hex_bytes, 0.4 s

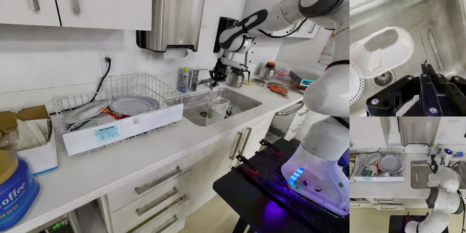R 289 351 1062, -20 98 -9, -95 -21 -23, 5. Camera 669, 4 50 87, 100 -9 0

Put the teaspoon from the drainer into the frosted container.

77669475293E6A34D4FFC
